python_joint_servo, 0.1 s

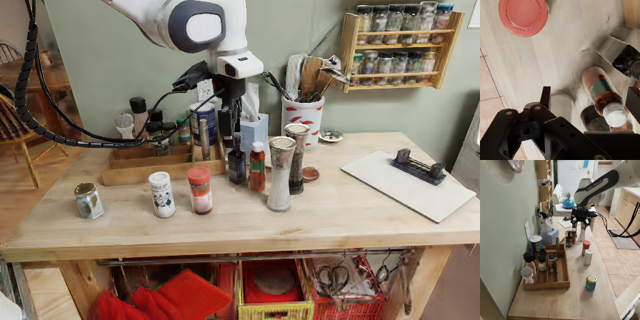R joints -6 6 1 -118 2 128 45, 581 -47 181, 4 0 -100, 78 62 3, 77. Camera 165 -562 510, 56 66 -51, 75 -66 -3
arm.servo_j([-0.108, 0.105, 0.021, -2.058, 0.026, 2.230, 0.779])
arm.gripper.move(0.077)

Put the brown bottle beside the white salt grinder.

arm.servo_j([-0.104, 0.319, 0.004, -1.770, 0.016, 2.114, 0.905])
